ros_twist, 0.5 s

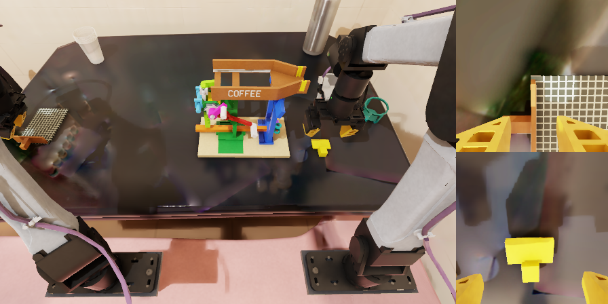R 319 -251 57, 0 -1 -100, -3 -100 1, 71. L 333 561 63, 1 32 -95, 100 -6 0, 29. Camera -81 11 547, 57 -1 -82, -1 -100 0

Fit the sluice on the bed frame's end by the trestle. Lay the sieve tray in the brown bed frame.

right_twist: {linear: {x: 0.015, y: 0.004, z: -0.058}, angular: {x: 0.03, y: -0.08, z: 0.00}}
right_gripper: {position: 0.072}
left_twist: {linear: {x: 0.011, y: 0.020, z: -0.051}, angular: {x: 0.03, y: -0.05, z: -0.02}}
left_gripper: {position: 0.028}
